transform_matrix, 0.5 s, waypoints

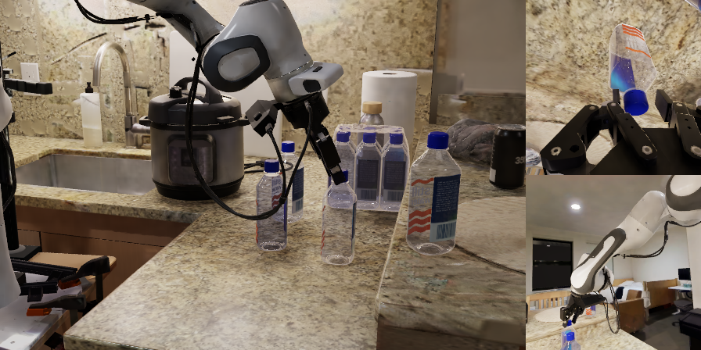R 628 174 53, 40 12 -91, -27 96 1, 48. Camera 662 -967 377, -14 95 -28, 99 15 0
matrix: -0.876 -0.268 0.401 0.628 -0.240 0.963 0.119 0.174 -0.418 0.008 -0.908 0.053; gripper: 0.048

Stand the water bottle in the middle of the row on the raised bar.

matrix: -0.877 -0.255 0.406 0.637 -0.231 0.967 0.109 0.175 -0.421 0.002 -0.907 0.053; gripper: 0.000
